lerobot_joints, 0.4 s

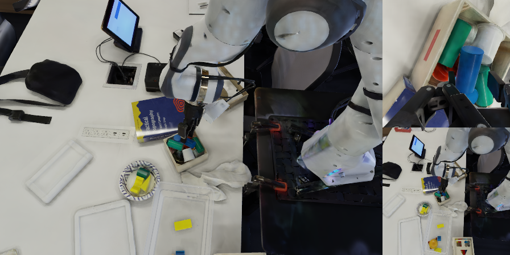R joints -7 40 -10 -129 76 146 -58, 448 -88 86, 14 43 -89, 47 76 44, 47. Camera 416 327 933, 2 -48 -88, -100 -7 2
{"j1.pos": -6.6, "j2.pos": 39.9, "j3.pos": -10.3, "j4.pos": -129.1, "j5.pos": 76.4, "j6.pos": 146.4, "j7.pos": -58.4, "grip.pos": 53}

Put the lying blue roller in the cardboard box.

{"j1.pos": -6.8, "j2.pos": 42.1, "j3.pos": -9.5, "j4.pos": -127.2, "j5.pos": 77.5, "j6.pos": 147.4, "j7.pos": -58.8, "grip.pos": 53}
